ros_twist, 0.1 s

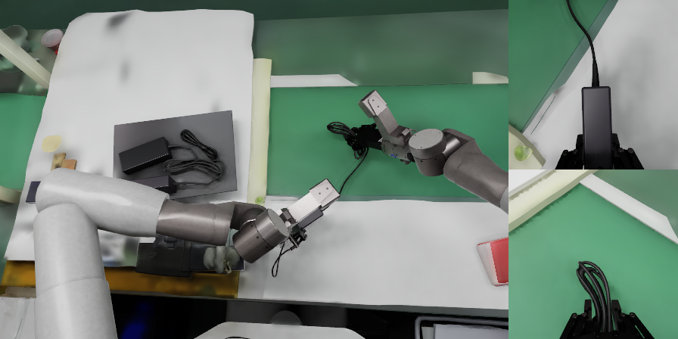R 561 -183 25, 53 47 -71, 67 -75 0, 25. L 289 -26 51, 21 -30 -93, -82 -58 0, 32. Camera 148 -1 832, 35 11 -93, 4 -99 -10

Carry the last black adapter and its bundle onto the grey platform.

right_twist: {linear: {x: 0.000, y: 0.000, z: 0.000}, angular: {x: -0.01, y: 0.02, z: 0.00}}
right_gripper: {position: 0.000}
left_twist: {linear: {x: 0.000, y: 0.000, z: 0.000}, angular: {x: 0.00, y: 0.00, z: 0.00}}
left_gripper: {position: 0.000}
